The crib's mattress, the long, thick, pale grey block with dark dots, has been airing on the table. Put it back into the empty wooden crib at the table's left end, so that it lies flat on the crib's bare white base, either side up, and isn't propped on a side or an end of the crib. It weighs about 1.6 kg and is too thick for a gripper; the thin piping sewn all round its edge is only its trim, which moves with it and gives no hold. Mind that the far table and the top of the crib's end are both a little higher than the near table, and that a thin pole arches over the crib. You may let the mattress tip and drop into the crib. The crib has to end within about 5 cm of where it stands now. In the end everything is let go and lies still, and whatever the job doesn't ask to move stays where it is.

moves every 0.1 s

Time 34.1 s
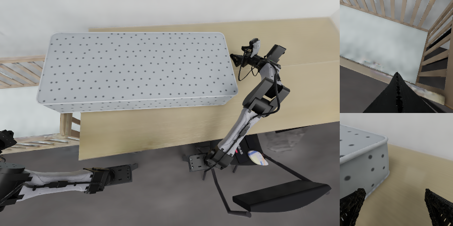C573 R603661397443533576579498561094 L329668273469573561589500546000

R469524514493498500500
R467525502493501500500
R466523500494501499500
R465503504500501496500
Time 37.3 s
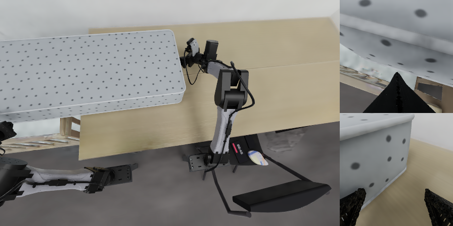C573 R523670394427540555562504578094 L328665283469571564590500543000

R441487493505492500500 L497511498497497498500
R437487493505491501500 L498512498497497498500
R433486493505491501500 L498512498497498498500
R441486496505492501500 L499510498497498499500
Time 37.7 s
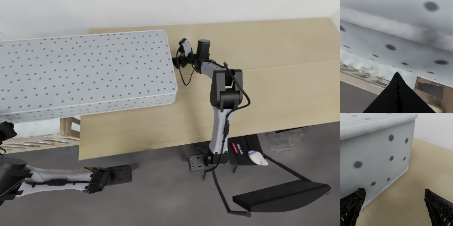C573 R512670392425541552559505581094 L328667282469572562590500544000

R436487496506491501500 L499505499
R432489495505491501500
R441492495504492502500
R437498494503492502500
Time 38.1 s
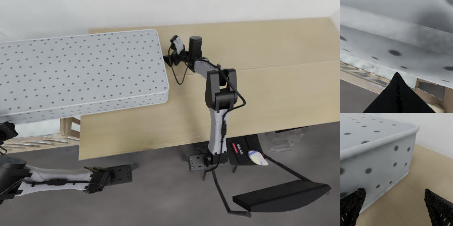C573 R501666392423539550555502583094 L328668282469573560589501545000

R434503492502491502500
R441505493502492501500
R437506490501493501500
R432507487500494500500
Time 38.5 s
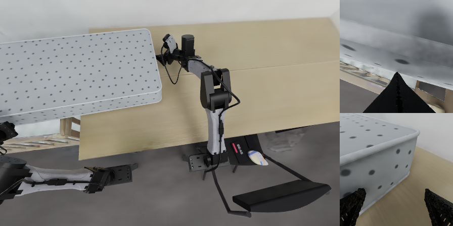C573 R491665392421538548553501585094 L328668282469573560589501545000

R440508488500495500500
R438509486500496500500
R440511486500496500500
R443511488500497500500
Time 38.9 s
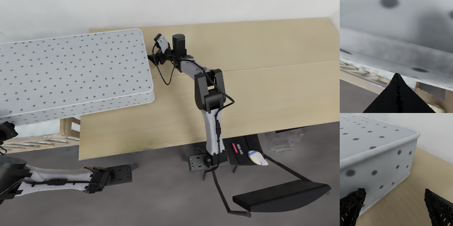C573 R480664391421538548552501586094 L328668282469573560589501545000

R452512490500497500500
R455513489500497500500
R457514489500496500500
R457515489500497500500
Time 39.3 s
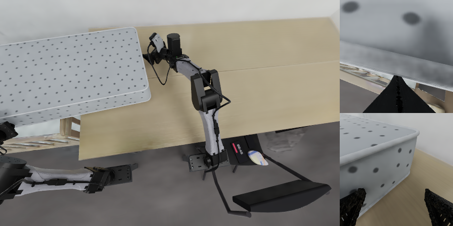C573 R475662391421537548552501585094 L328668282469573560589501545000

R457517487499496499500
R457518486499496499500
R458519485499496499500
R459521485499496499500
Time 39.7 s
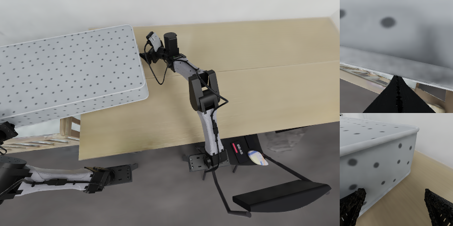C573 R471661391420536549552501585094 L328668282468573560589501546000

R460522485498496498500
R463522486499496498500
R468521487499496498500
R474522489498497498500
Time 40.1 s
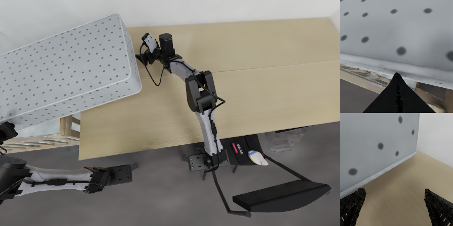C573 R465662388419537546550501587094 L328668282468573560589501546000

R480521493
R488517499
R493512503
R494509503
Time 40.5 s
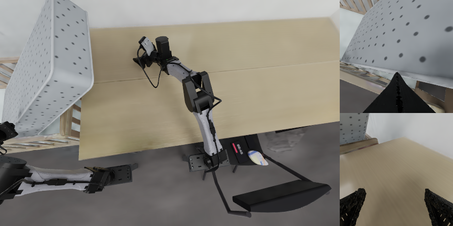C573 R462667386419539543548503588094 L328668282469573561589501545000

R495504502
R496499502
R498496503503502500500
R500497504502502500500
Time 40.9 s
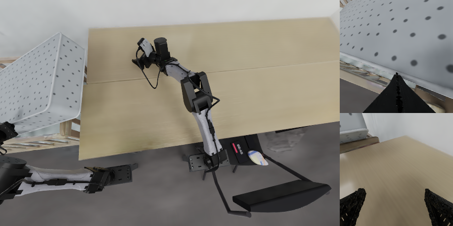C573 R461668386419539543547503588094 L328668282468573560589501546000

R502497505
R501497504
R501497503
R501499501
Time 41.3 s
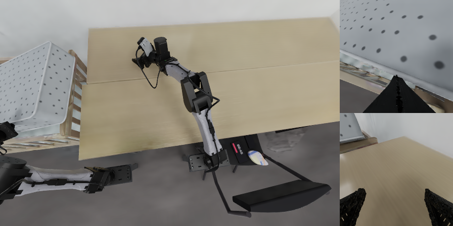C573 R461667386419539544548502587094 L328668282469573561589500545000

hold
hold
hold
hold
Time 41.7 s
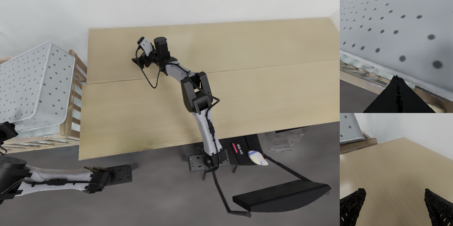C573 R460667387419538545549501587094 L328668282469573561589500545000

hold
R501502500 L511481496
R501502500 L523462491
R501502500 L533444487
R501502500 L537432485
